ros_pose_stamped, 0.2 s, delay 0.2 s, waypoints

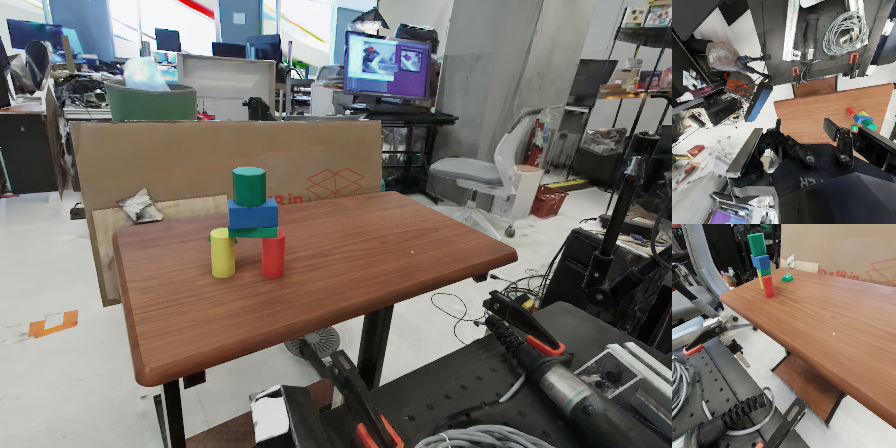R 332 -90 380, 13 -20 -97, 17 97 -18, 71. Camera 116 310 274, 78 -49 -40, -50 -86 9
pose: {position: {x: 0.3317, y: -0.0901, z: 0.3799}, orientation: {x: 0.079, y: 0.989, z: -0.095, w: 0.076}}
gripper: {position: 0.0714}

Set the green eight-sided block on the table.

pose: {position: {x: 0.4170, y: 0.0095, z: 0.3507}, orientation: {x: -0.035, y: 0.997, z: -0.052, w: 0.052}}
